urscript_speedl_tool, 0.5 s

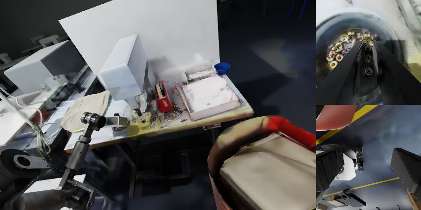R 491 573 -47, -11 98 -18, 90 2 -43, 72. L -388 595 622, 10 82 57, 99 -1 -17, 12. Base. Head 30 44. Camera 590, -18 62 76, 96 28 0

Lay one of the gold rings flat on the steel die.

speedl(in_tool([0.000, 0.000, 0.000, 0.00, 0.00, 0.00]), a=5) # right
rq_move(1) # right
speedl(in_tool([-0.004, -0.002, -0.003, 0.01, -0.01, 0.00]), a=5) # left
rq_move(235) # left
set_base([0.000, 0.000, 0.000])
set_head([0.00, 0.00])
